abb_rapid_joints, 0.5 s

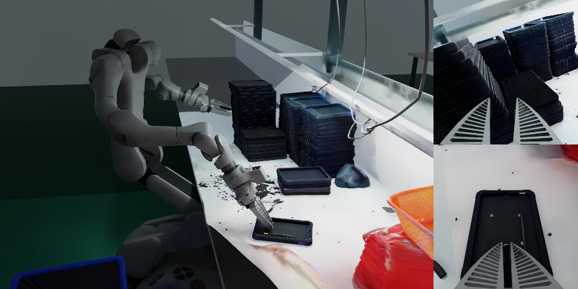R joints -42 -48 -45 -82 78 -53 -23, 695 -286 31, 58 8 -81, 13 -99 0, 9. L joints 164 15 -15 -169 -15 27 36, 309 407 223, 82 44 -36, 34 -89 -31, 41. Camera 1001 -1668 841, -32 88 -34, 94 34 0
T_ROB_R: MoveAbsJ [-42.1,-48.0,-45.5,-81.5,78.3,-52.6,-22.7], vmax, fine, tool0;
T_ROB_R: g_MoveTo 9.5;
T_ROB_L: MoveAbsJ [164.3,15.0,-14.6,-168.5,-14.9,26.8,35.8], vmax, fine, tool0;
T_ROB_L: g_MoveTo 40.9;

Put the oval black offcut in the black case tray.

T_ROB_R: MoveAbsJ [-42.2,-47.9,-45.8,-81.4,78.0,-52.7,-22.7], vmax, fine, tool0;
T_ROB_R: g_MoveTo 8.7;
T_ROB_L: g_MoveTo 42.0;
